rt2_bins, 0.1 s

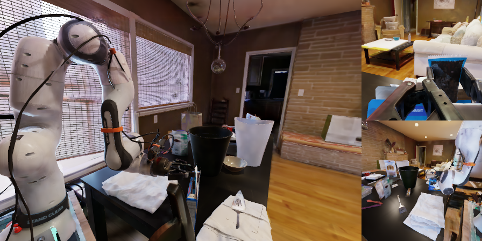R 441 -251 205, 53 -84 -1, -84 -53 0, 42. Camera 1 -601 537, 70 68 -21, 70 -71 2

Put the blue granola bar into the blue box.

0 128 128 125 128 128 128 249
